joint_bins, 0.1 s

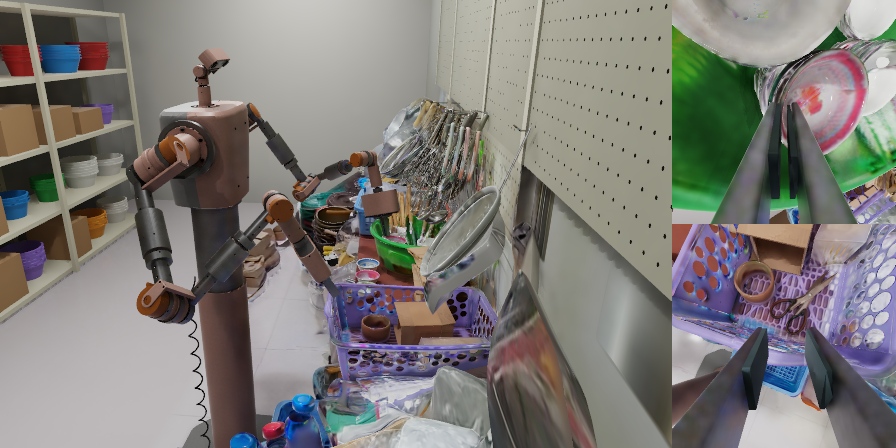R joints 124 -48 -97 -112 55 104 4, 445 -403 214, 46 18 -87, 38 -93 0, 26. L joints -123 -84 126 -92 -28 96 -104, 584 217 139, 23 -25 -94, 85 -42 32, 3. Camera 573 -1559 819, -10 93 -34, 99 10 0

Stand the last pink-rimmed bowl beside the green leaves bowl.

128 128 128 128 128 128 128 85 127 128 128 128 127 130 128 0
